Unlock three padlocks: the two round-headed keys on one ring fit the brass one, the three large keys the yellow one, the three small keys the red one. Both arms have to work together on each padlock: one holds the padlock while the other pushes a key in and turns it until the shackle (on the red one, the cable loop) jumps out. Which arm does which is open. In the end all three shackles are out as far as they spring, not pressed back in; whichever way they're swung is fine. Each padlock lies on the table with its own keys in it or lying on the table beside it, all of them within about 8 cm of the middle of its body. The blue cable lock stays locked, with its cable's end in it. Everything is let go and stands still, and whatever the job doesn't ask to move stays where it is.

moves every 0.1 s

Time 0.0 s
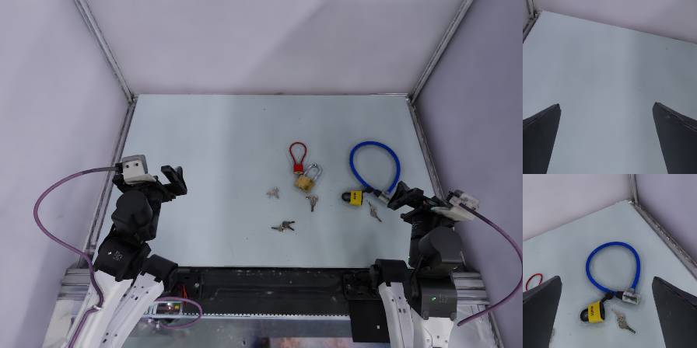C560 R595673340533500594591527468086 L435676357494512599598481508086

R494501505495496498460
R488502510489492496460
R475504519480484492460
R466502524474478488478
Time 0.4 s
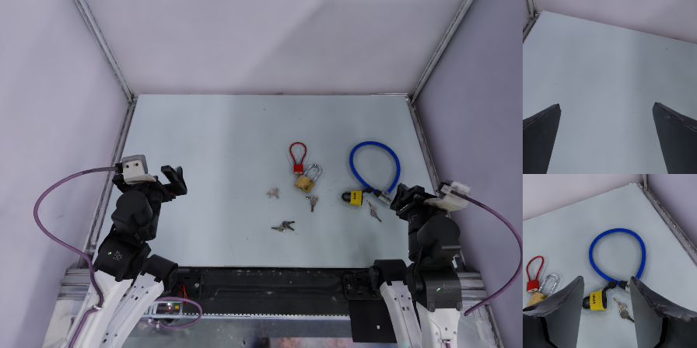C560 R590676344523512597595520475038 L435676357494512599598481508086

R459501526472475485483
R457503525471473483493
R451507522472471482500
R449509520472469482500
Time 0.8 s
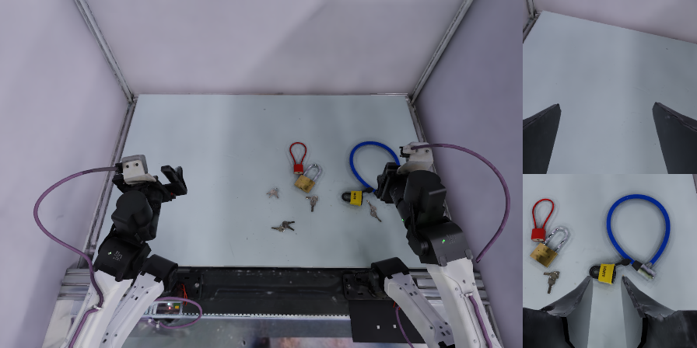C560 R576679354501542591600501498026 L435676357494512599598481508086

R445513516474468481500
R443514513475467481500
R440518508476466481500
R439519505477466481500
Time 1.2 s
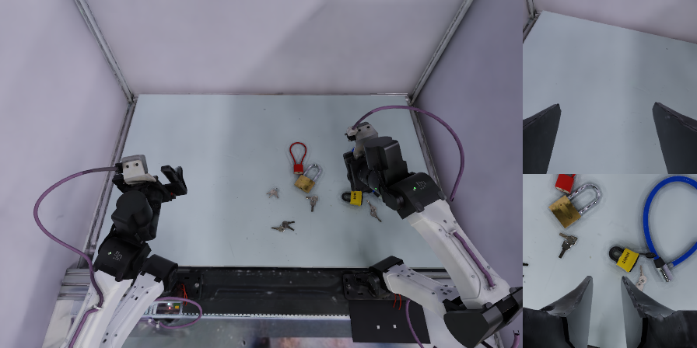C560 R558687360485569571594487533026 L435676357494512599598481508086

R438522500478466480500
R437526496478465480500
R438528489479465480500
R440530485479466481500
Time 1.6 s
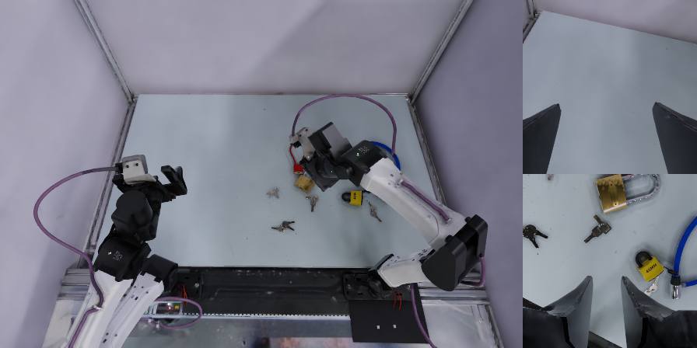C560 R537699361483588544573482566026 L435676357494512599598481508086

R442534478479466481500
R445537474479466480500
R449540468480467480500
R453541464481468480500
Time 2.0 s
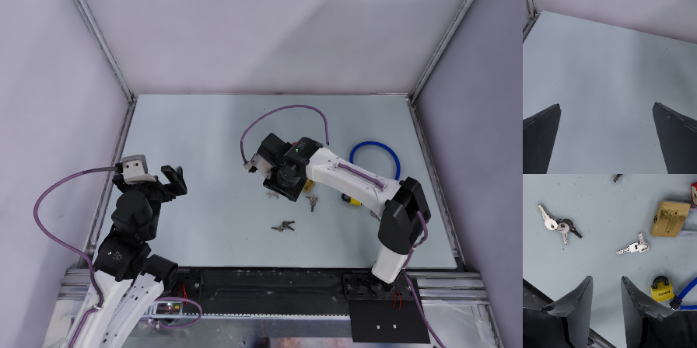C560 R518714355492598519544486589026 L435676357494512599598481508086

R462541463483471482500
R469540465484474484500
R480537472487480488500
R486535478490485491500
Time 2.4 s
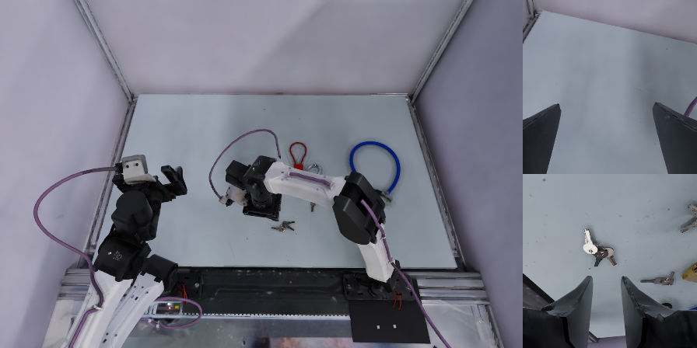C560 R508730345506600503519496598026 L435676357494512599598481508086

R493526486494491495500
R495519492497494498500
R496510495498496500500
R499505495498497500500
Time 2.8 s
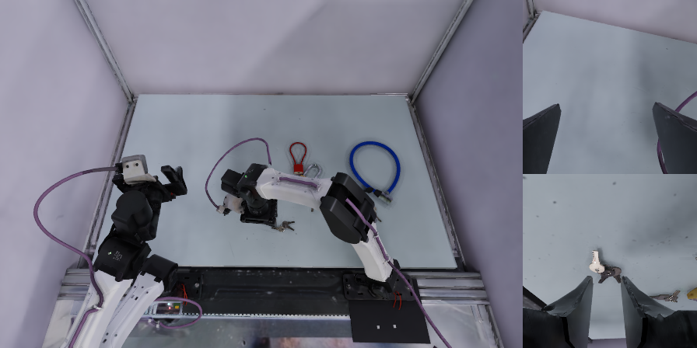C560 R506736344508600501515497599026 L435676357494512599598481508086

R500503494498498499500
R501502493498498499500
R502502493498498498500
R503502493498498498500
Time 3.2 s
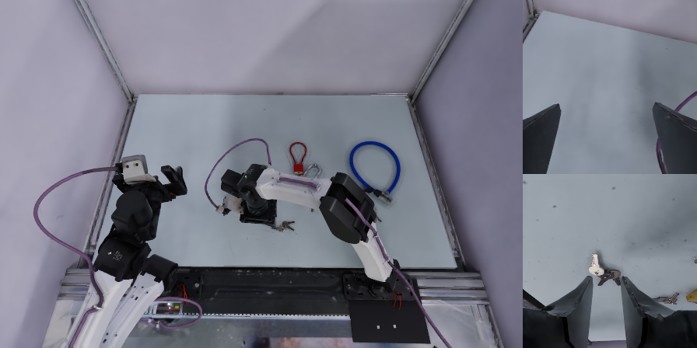C560 R506736344507600502515497599026 L435676357494512599598481508086

R503501493498498498500
R503501494498498499500
R503500496
R502499498
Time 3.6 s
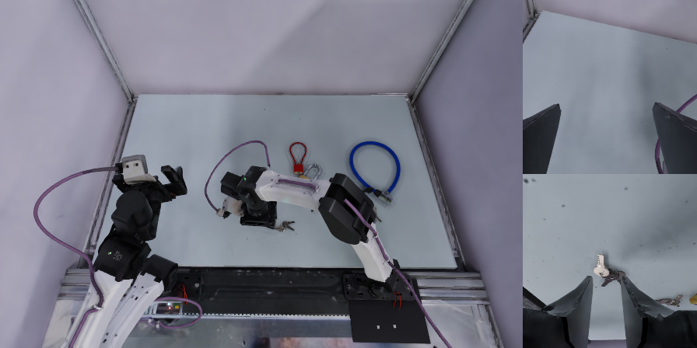C560 R506737343508600500513499599026 L435676357494512599598481508086

R501498500
R500498500
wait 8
R501503497
R502507493
R502507493
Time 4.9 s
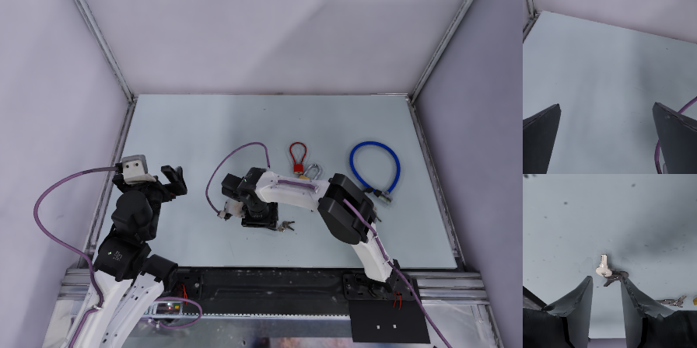C560 R508739341511599499512500599026 L435676357494512599598481508086

R500508495
R495507500502500503500
R494506502502501503500
R495506502502501503500
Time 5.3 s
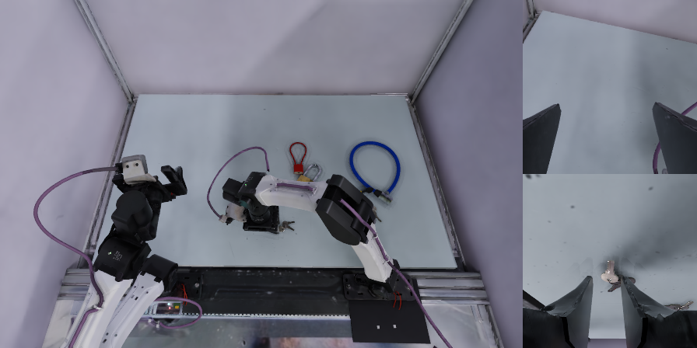C560 R509741340511599498511500599026 L435676357494512599598481508086

R495506501502501503500
R496508501
R496508501
R495508501
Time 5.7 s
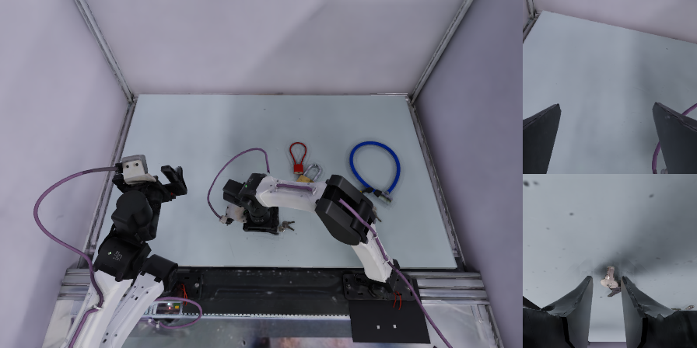C560 R508742340510599499511500599026 L435676357494512599598481508086

R496510501
R497509501
R497507501
R497506501
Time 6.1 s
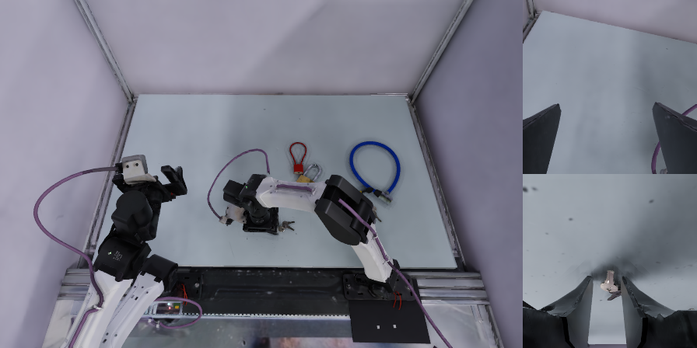C560 R508743340510600499511500599026 L435676357494512599598481508086

R497506501
R497506501
R497506501
R497506501
R497506501
R497506501
R497506501
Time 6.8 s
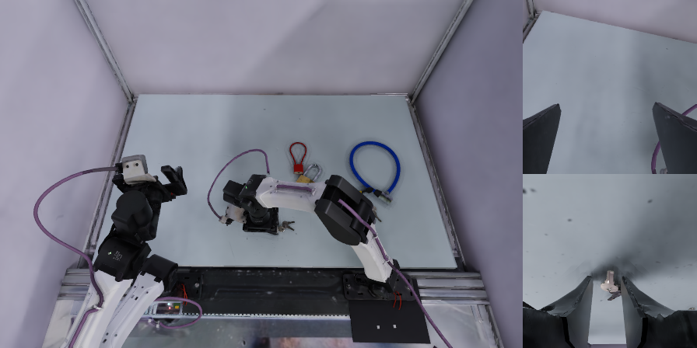C560 R508743340510600500512499599026 L435676357494512599598481508086

R497506501
R497506501
R497506501
R498500500
R500494500
R498493501
R495492501
R495493501
R495494501
R495495501
R495496501
R495498501
R495499501
R495502501
R495505501
R495505501
R495504501
R495504501
R495504501
R495504501
R495504501
R495504501
R496504501
R496504501
R496504501
R496504501
R496504501
R496504501
R498499501
R500493500
R498493501
R496492501
R496493501
R496494501
R496495501
R496496501
R496497501
R496499501
R496502501
R496504501
R496504501
R496504501
R496504501
R496504501
R496504501
R496504501
R496504501
R496504501
R496504501
R496504501
R496504501
R496504501
R496504501
R496503501500500501474
R497502501500500501474
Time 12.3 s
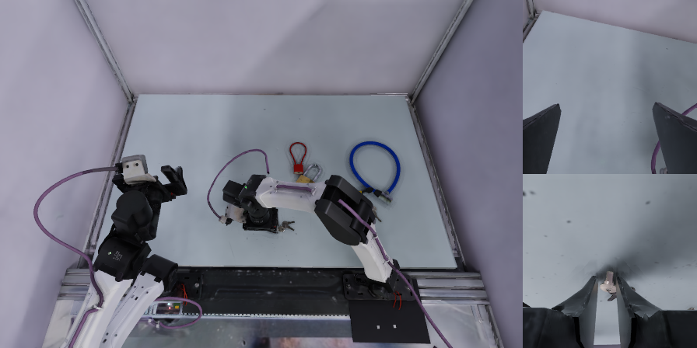C560 R508743340509600501512498599012 L435676357494512599598481508086

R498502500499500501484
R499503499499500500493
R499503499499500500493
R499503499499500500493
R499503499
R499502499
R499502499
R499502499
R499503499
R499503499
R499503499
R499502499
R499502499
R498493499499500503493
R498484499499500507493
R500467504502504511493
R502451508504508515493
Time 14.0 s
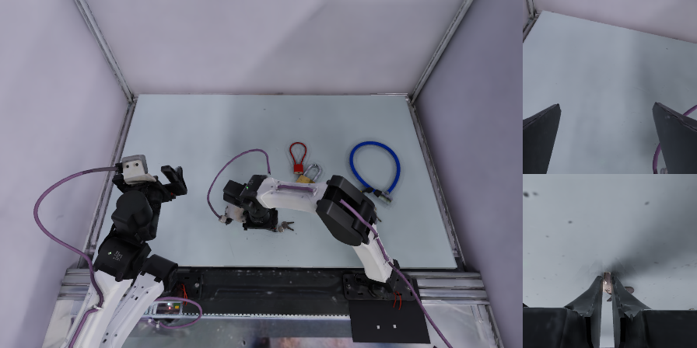C560 R507742340506600501513498599008 L435676357494512599598481508086

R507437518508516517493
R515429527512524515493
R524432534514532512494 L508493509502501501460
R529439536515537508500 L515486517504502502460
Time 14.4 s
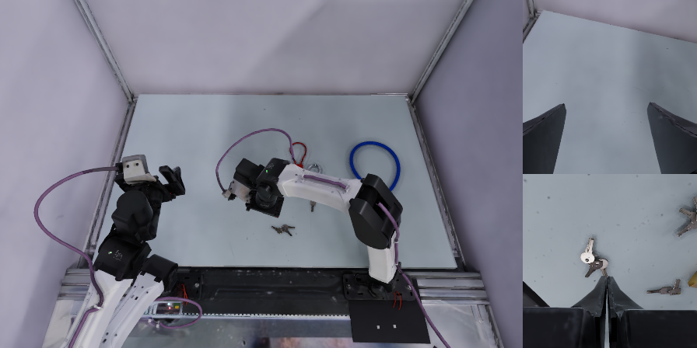C560 R507726348489599511534493594000 L436677358495513599598482508062

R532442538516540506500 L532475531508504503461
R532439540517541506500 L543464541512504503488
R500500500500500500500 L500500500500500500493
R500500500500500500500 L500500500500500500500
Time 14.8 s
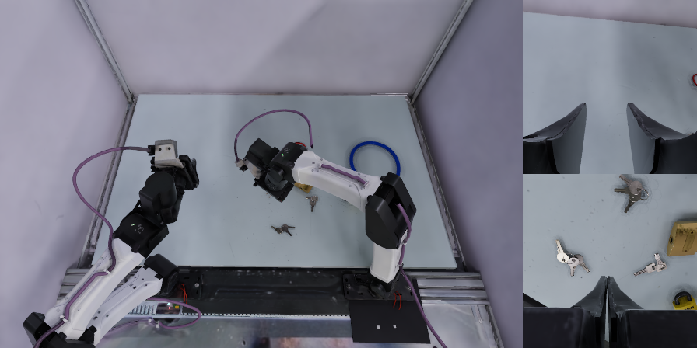C560 R511720356488597523557488581000 L446679366501516599599488501037

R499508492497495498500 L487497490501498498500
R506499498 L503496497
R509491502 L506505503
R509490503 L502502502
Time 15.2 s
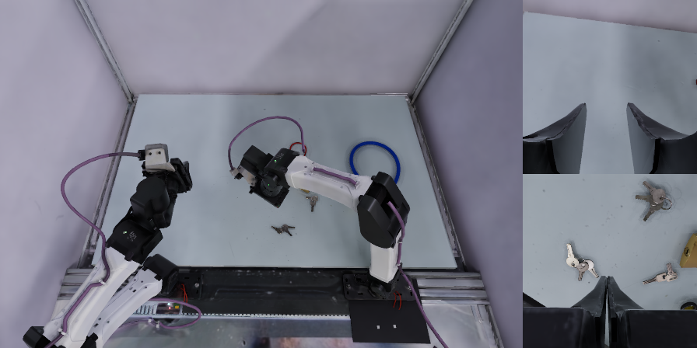C560 R509723354488597519554490583000 L444678364500515599599487502037

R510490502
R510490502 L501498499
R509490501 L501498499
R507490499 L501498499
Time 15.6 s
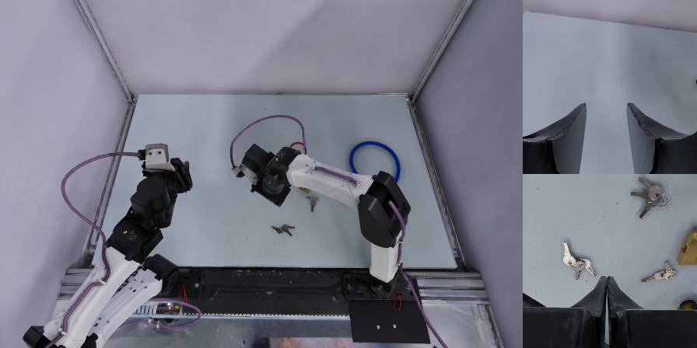C560 R510723355489598519555490583000 L444678364500515599599487502037

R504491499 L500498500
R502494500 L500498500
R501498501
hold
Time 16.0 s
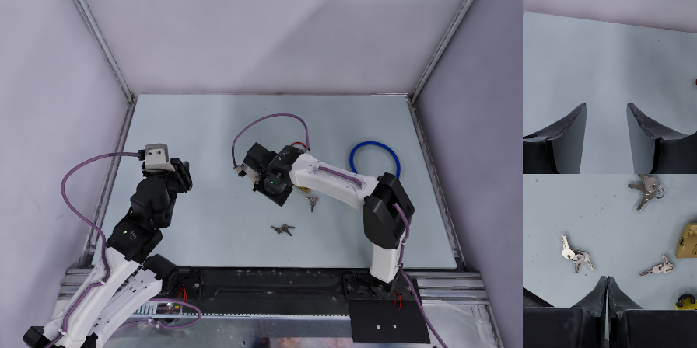C560 R511721354490597520555489583000 L444678364500515599599487502037

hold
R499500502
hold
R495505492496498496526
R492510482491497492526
